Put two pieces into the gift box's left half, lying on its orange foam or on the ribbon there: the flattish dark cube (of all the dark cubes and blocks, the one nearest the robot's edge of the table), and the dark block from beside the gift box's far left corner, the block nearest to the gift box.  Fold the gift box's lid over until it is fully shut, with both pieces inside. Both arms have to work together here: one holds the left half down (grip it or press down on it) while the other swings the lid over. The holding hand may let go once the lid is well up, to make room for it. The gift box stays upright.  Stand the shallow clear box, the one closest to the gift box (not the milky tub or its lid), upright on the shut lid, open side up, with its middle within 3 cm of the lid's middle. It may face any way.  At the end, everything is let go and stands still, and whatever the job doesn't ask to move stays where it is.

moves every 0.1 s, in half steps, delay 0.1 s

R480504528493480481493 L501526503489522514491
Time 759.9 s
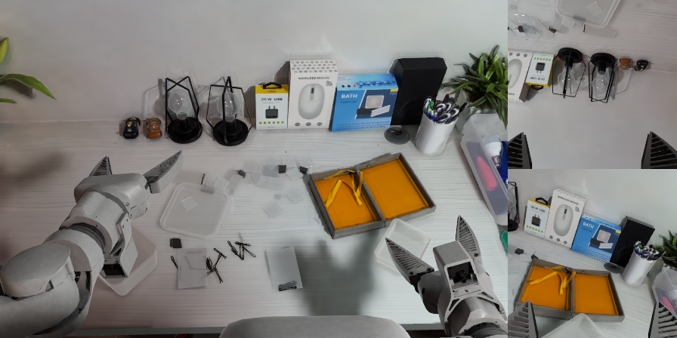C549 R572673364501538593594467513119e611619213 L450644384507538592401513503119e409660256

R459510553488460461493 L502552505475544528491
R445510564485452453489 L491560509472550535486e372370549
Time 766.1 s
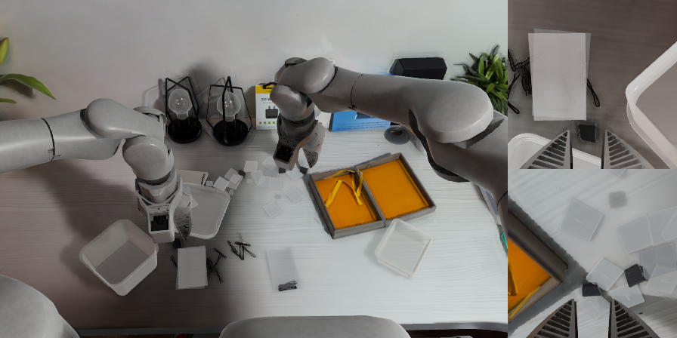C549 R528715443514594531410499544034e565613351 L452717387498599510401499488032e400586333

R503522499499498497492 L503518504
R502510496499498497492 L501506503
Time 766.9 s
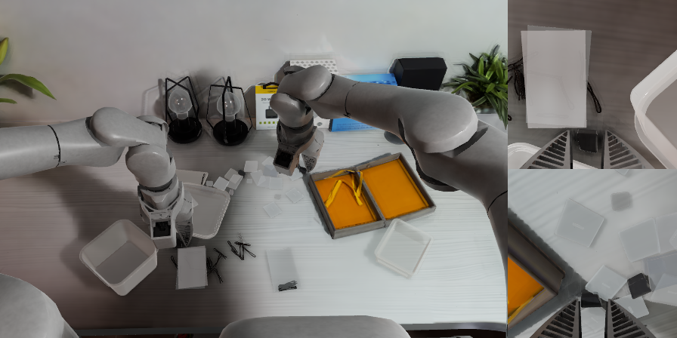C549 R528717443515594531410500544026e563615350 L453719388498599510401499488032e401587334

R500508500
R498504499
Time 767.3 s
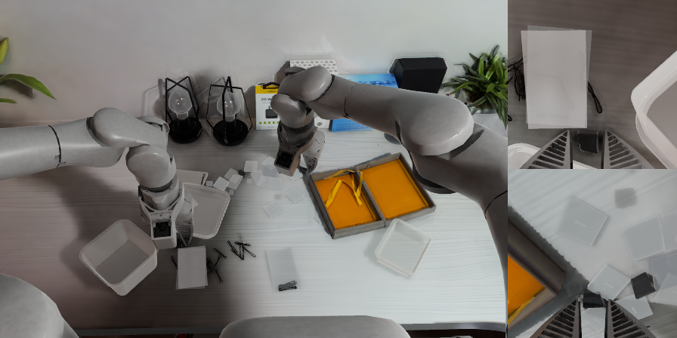C549 R529718443515594531410500544023e563616350 L453719388498599510401499489026e401587334

R501502498498500499493 L500500500500500500493
R500502500498500499494 L500500500500500500495
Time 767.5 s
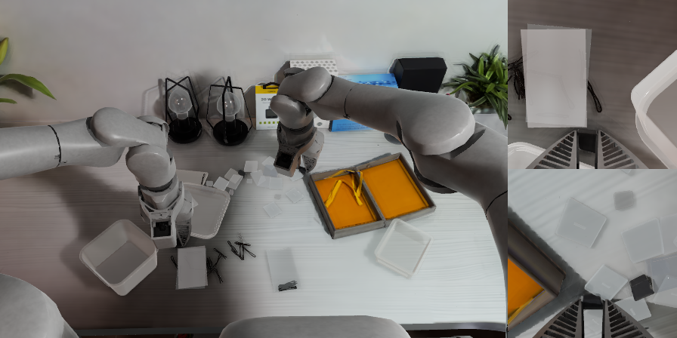C549 R529718444515594531410500543020e562616350 L453719388498599510401499488018e401587334

R497502496499500502494 L500500500500500500495
R498502495 L500500500500500500495
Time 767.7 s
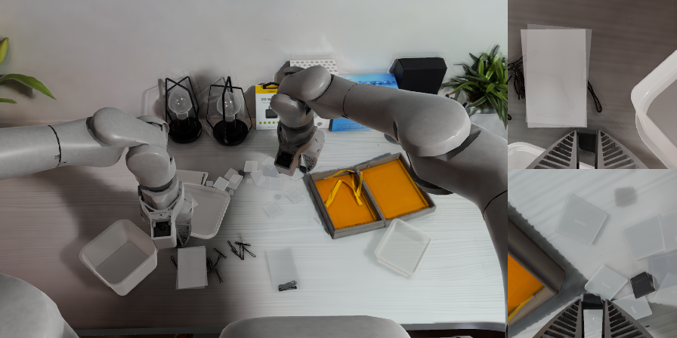C549 R529718444515594531410500543020e562616350 L453719388498599510401499488018e401587334

L500500500500500500505
hold
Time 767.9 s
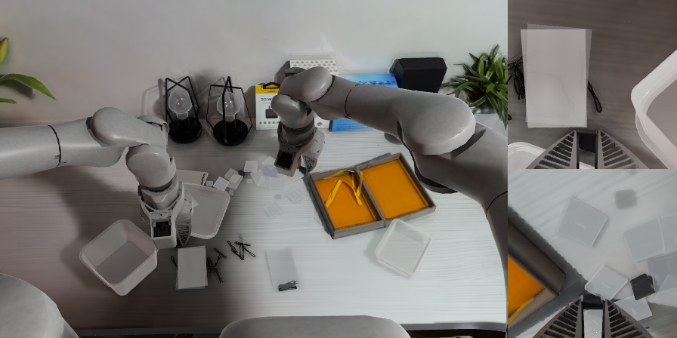C549 R529718443515594531410500543020e563616350 L453719388498599510401499488018e401587334

hold
hold
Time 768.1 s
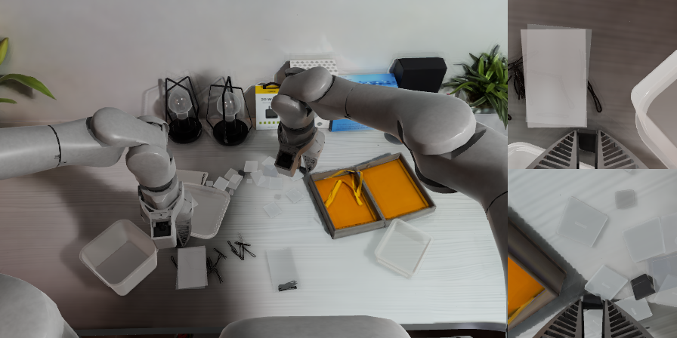C549 R529718443515594531410500543020e563616350 L453719388498599510401499488018e401587334

R498462499 L500454500
R498422499 L500410500
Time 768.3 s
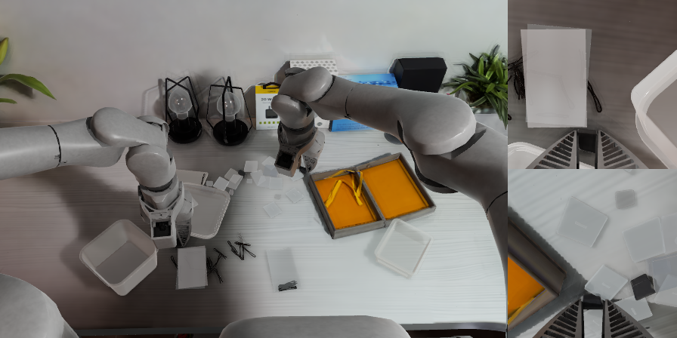C549 R529717442515594530410501543020e565613351 L453717387498600510401499489018e400586333

R505406503 L510400507503510499500
R512412497 L520416510505518498500
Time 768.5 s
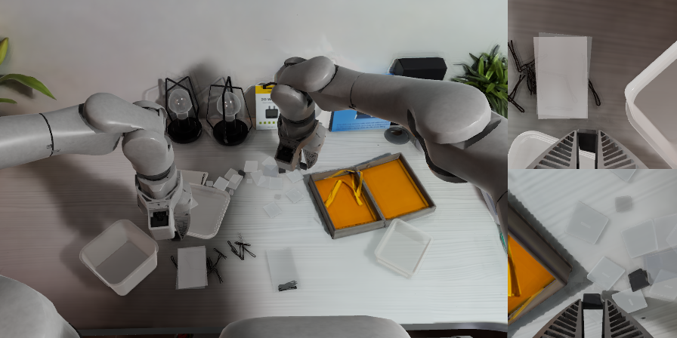C549 R529710441515594530409501542020e567610352 L453709388498599510401499490018e399583332

R534442472 L538438509507530495500
R549466453 L548452510509540495500
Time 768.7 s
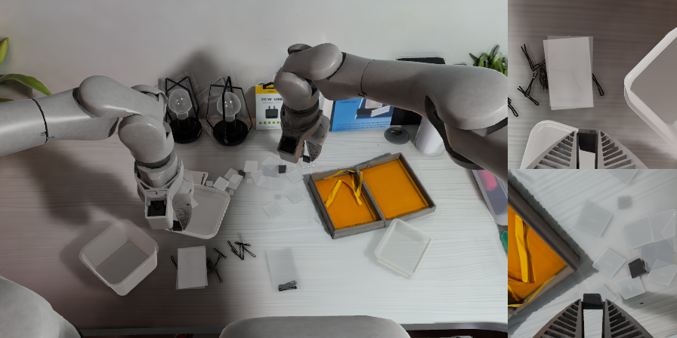C549 R530703439515594530409500542020e573605352 L456701389500599512400501498018e399579331

R565488438500500500490 L559468511510546494500
R572494435e594450472 L568476511511552492500
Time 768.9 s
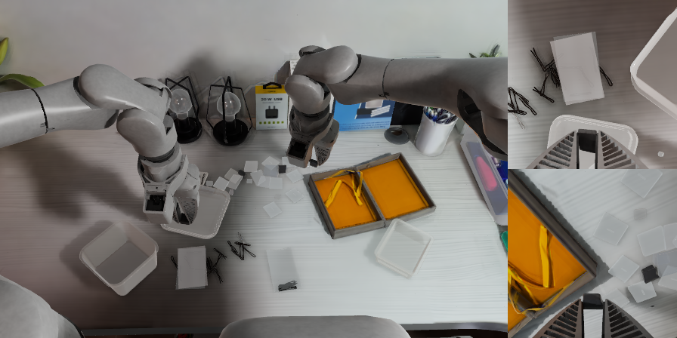C549 R536702430514594530409500542020e586599350 L463697390506598516402503518018e400577331

R573498431503502499504e588452465 L569484509510554494500
R564490436 L571488505507554495500
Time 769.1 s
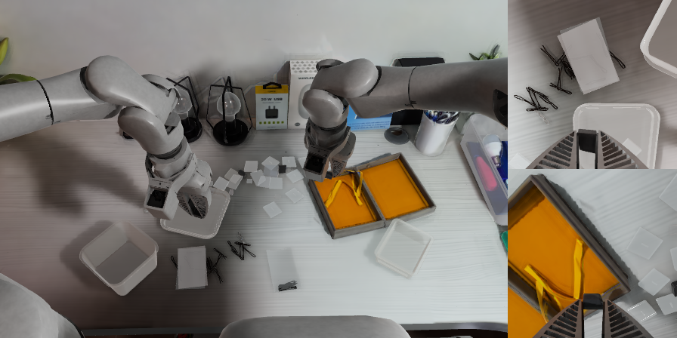C549 R544703422515594530409501542020e595595346 L471694392512597519407504537018e402577333

R566494436504500502500 L572488503508556493500
R567496435 L570490503508556493500
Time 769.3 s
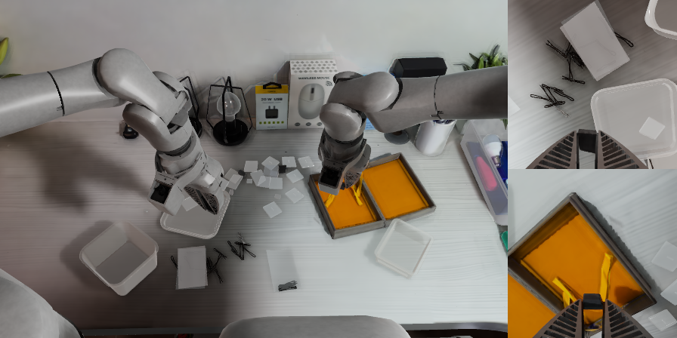C549 R551704414515594530409501541020e603593342 L478692394519596520417505555018e404577335

R540494468 L569494500507554495500
R513490502 L571494501507554495500
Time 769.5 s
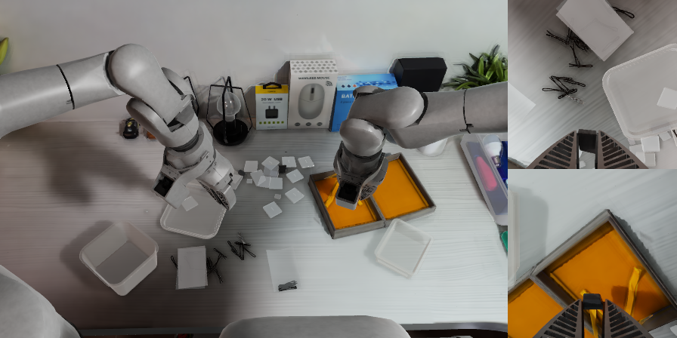C549 R555704409515594530409501541020e608592338 L484691395523595520426504567018e405578336

R502492514e494480504 L572492499508554493500
R503494512e490476506 L572492497508554493500
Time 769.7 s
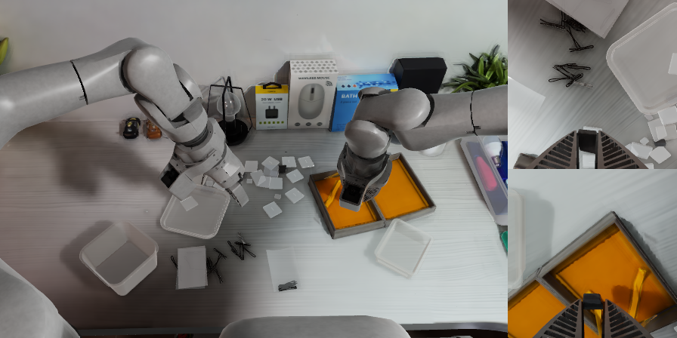C549 R556704408514594530409501542020e609591337 L492690397531593518445502584018e408579338

R500490513 L574490498508554493500
R498492513 L577486502509554491500
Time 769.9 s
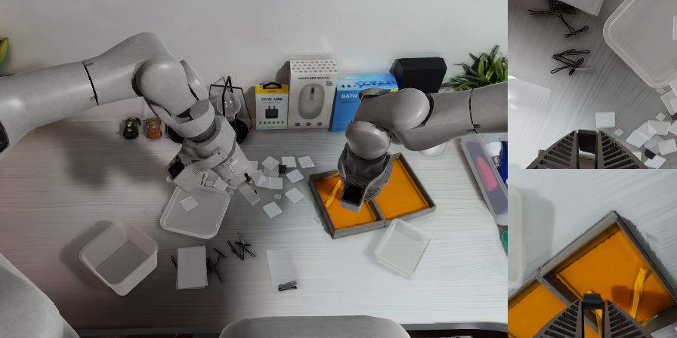C549 R556703408514594531409500541020e609589338 L497690397535593515459501591018e410579340

R499496506 L549486504505532494500
L519490502501510498500
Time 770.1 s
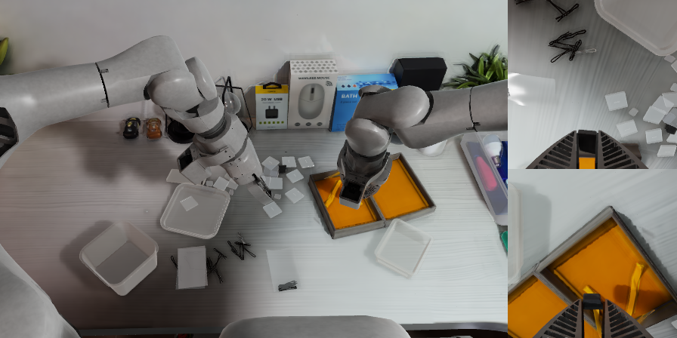C549 R556703410514594531409500542020e608589338 L505688397540591510476499597018e413578341

L501496503
L501496503
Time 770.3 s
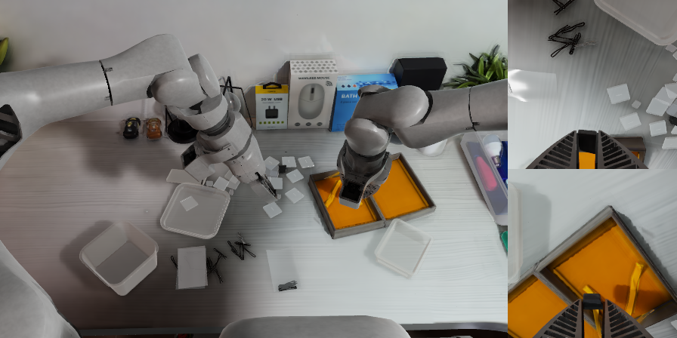C549 R556703410515594531409500542020e608589338 L505688397540591510477500597018e413578342

hold
hold
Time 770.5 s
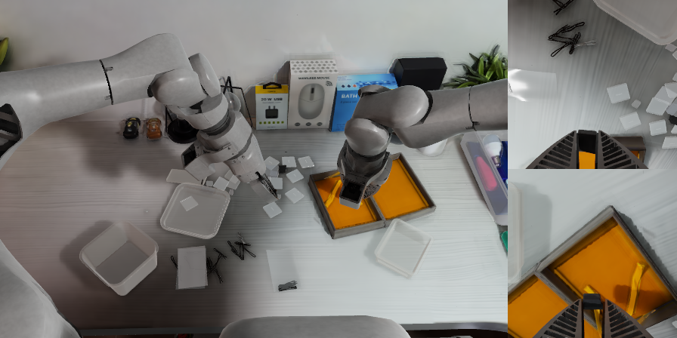C549 R556703410514594531409500542020e608589338 L505688397540591510477499597018e413578342

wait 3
R505538503
R509576504
R508568497
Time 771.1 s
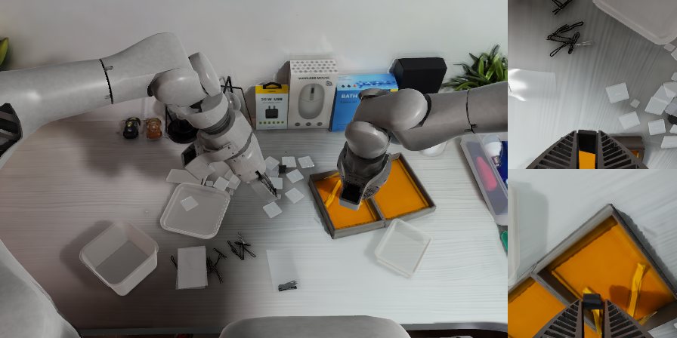C549 R557709411514594531409500542020e607591339 L505688397540591510477499597018e414577342

R501542494
R498518499500498500517
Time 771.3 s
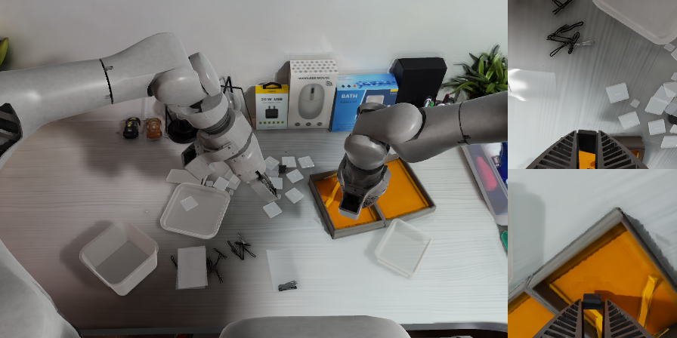C549 R557713410514594531409500542020e607594339 L505688397540591510477499597018e414577342

R500508500500498500517
R502504501501498498511
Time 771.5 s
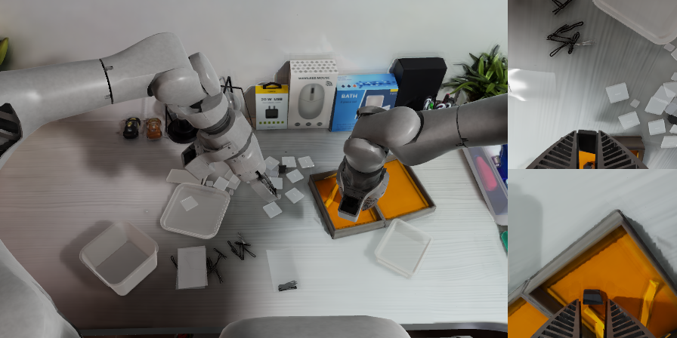C549 R557714410514594531409500542029e607594339 L505688397540591510477499597018e414577342

hold
hold
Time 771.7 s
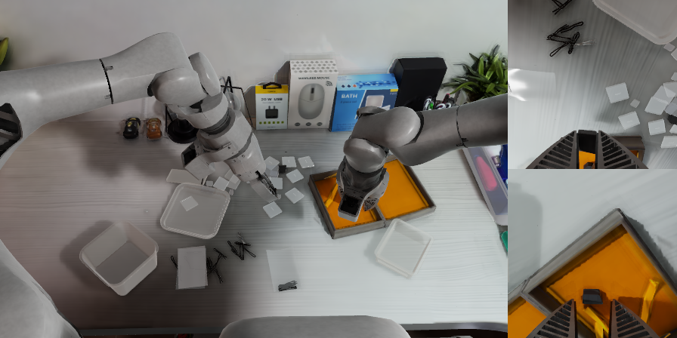C549 R557714410514594531409500542034e607594339 L505688397540591510477499597018e414577342

hold
hold
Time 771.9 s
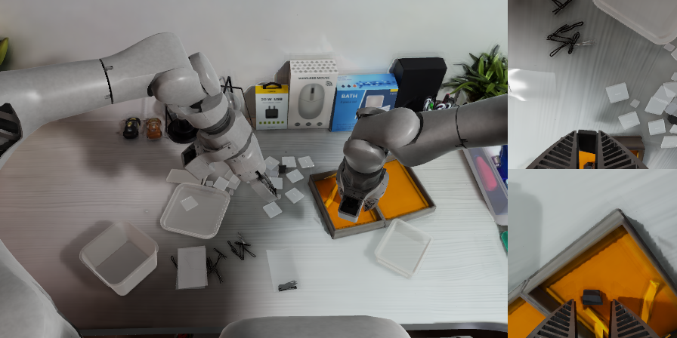C549 R557714410514594531409500542034e607595339 L505688397540591510477499597018e414577342

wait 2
R499464497501504503500
R500430496503506504500
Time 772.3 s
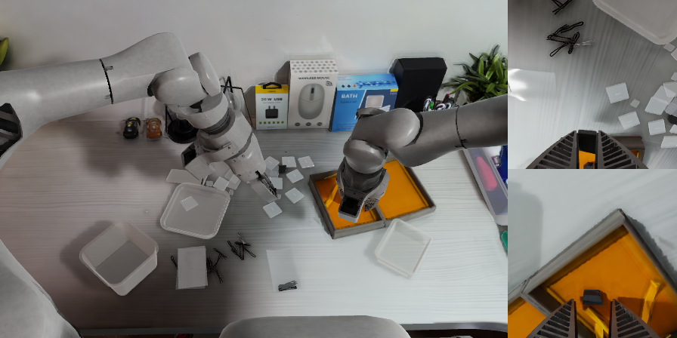C549 R557713409515594531409500542034e608593339 L505688397540591510477499597018e414577342

R501432503516524517500
R502452505526540528500
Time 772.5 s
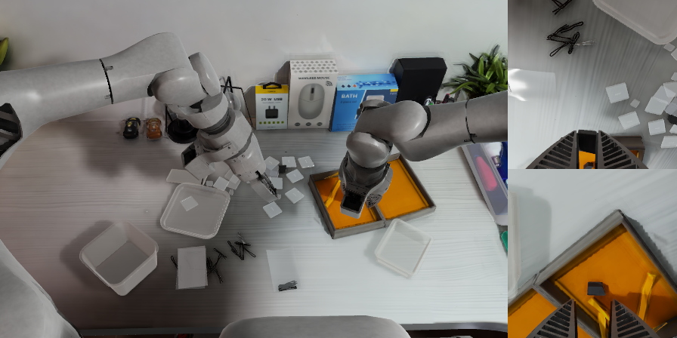C549 R557706409513593534412494548034e611592336 L505688397540591510477499597018e414577342

R509470504532548535500
R513480502535552537500
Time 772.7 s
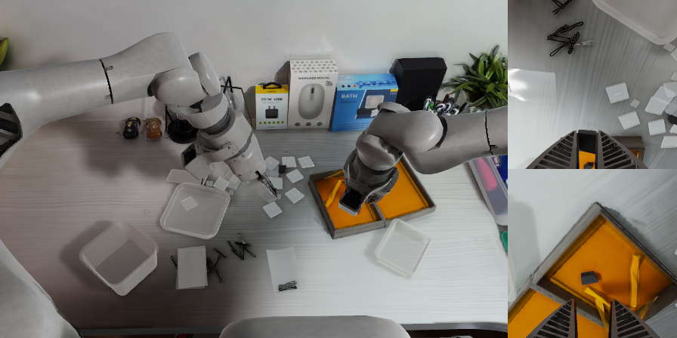C549 R557703410509591541420482557034e615593332 L505688397540591510477499597018e414577342

R516494494535556539500
R515498492535558542500e527590449
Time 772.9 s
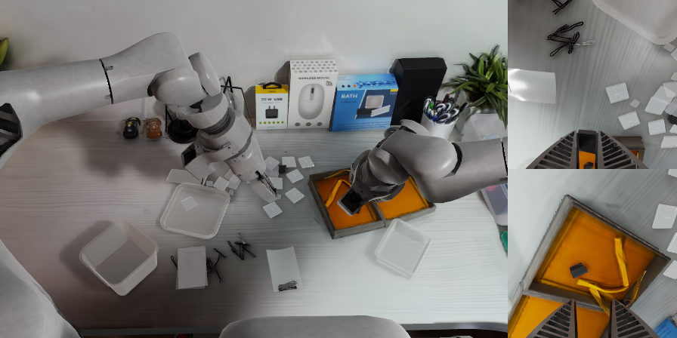C549 R558701410505584554440459569034e621601325 L505688397540591510477499597018e414577342

R518500491535558542500e512612452
R526516479532558540500
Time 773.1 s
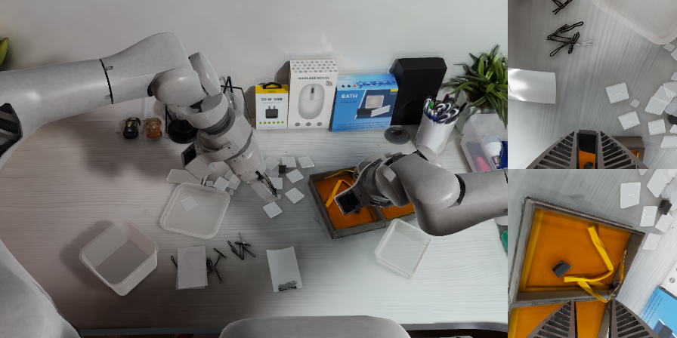C549 R558697413504575566463439570034e622611320 L505688397540591510477499597018e414577342

R538532463527558540500
R525538466516540523500e462712366
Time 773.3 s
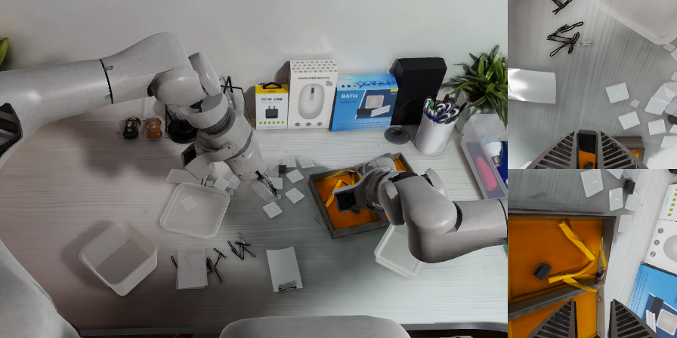C549 R557694414504568573478429567034e621624315 L505688397540591510477499597018e414577342

R544548455520552532500e422734329
R561552447527564542500e387738292
